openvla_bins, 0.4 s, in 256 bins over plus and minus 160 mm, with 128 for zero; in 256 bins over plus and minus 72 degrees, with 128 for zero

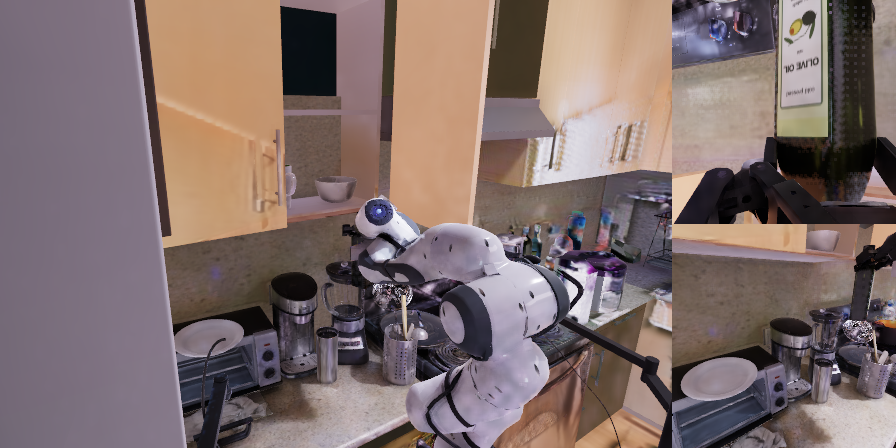R 85 30 1301, -5 17 98, -100 3 -5, 72. Camera 926, 0 -96 -27

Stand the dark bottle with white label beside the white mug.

110 43 98 128 110 123 93
